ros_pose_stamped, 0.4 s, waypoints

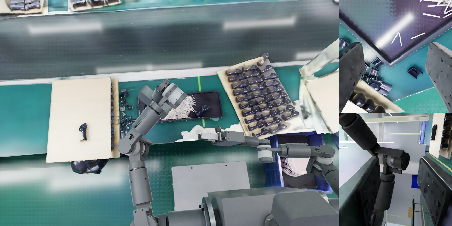R 316 131 186, 14 97 19, 2 19 -98, 32. L 479 360 101, -2 24 -97, -67 -72 -16, 52. Camera 168 293 1139, 27 -2 -96, -8 -100 0
right_pose: {position: {x: 0.3157, y: 0.1314, z: 0.1859}, orientation: {x: -0.634, y: 0.046, z: -0.053, w: 0.770}}
right_gripper: {position: 0.0316}
left_pose: {position: {x: 0.4793, y: 0.3603, z: 0.1010}, orientation: {x: -0.926, y: 0.358, z: 0.051, w: 0.108}}
left_gripper: {position: 0.0516}

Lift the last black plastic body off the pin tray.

right_gripper: {position: 0.0302}
left_pose: {position: {x: 0.4884, y: 0.1313, z: 0.0701}, orientation: {x: -0.857, y: 0.502, z: -0.103, w: -0.046}}
left_gripper: {position: 0.0507}
